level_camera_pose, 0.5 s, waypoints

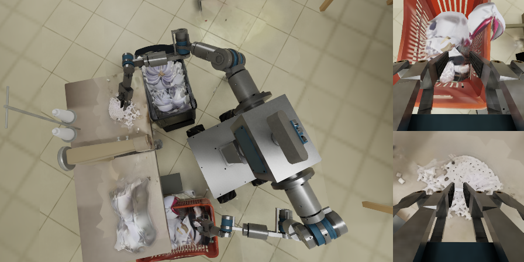R -485 1354 376, -36 87 -35, -70 -1 71, 20. L -9 1498 -393, -47 88 -8, -16 1 99, 46. Base. Camera 1394, 0 99 16, 100 0 0
R379839344464587465430499571020 L498875152453588492484501599046 B500500500

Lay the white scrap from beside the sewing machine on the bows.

R377839345464587465430499571000 L498875152453588491484501599048
